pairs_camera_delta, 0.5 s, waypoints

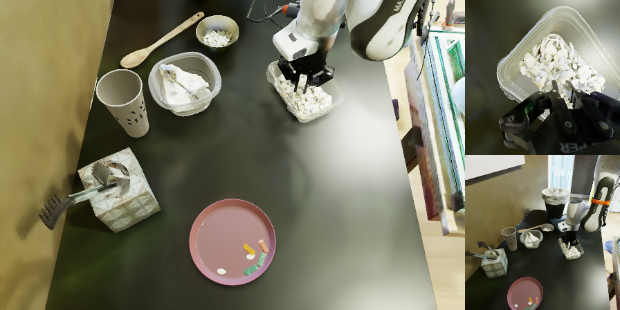R 174 -172 940, 0 45 89, 95 27 -14, 20. Camera 817, 0 -45 -89

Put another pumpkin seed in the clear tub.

position x=+5 y=+0 z=+0 rotation rx=+0.0 ry=+0.4 rz=-0.1 grip=-20
